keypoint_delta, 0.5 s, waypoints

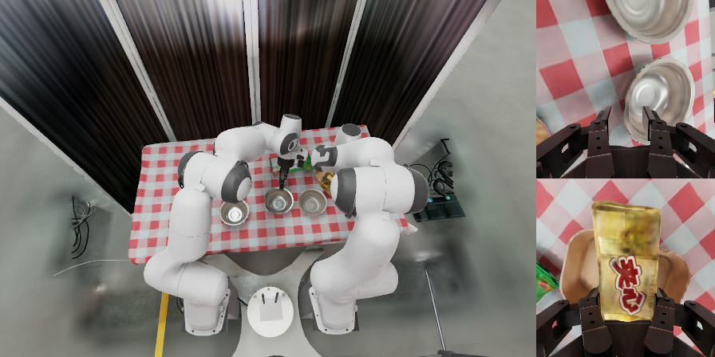R 297 1176 648, 0 100 -1, 78 0 -63, 49. L 64 1195 609, -9 89 -45, -19 -46 -87, 34. Camera 1264, 0 88 47, 100 0 0

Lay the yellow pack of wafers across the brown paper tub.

R500504501480500518520500486 L498525487507518532493486472
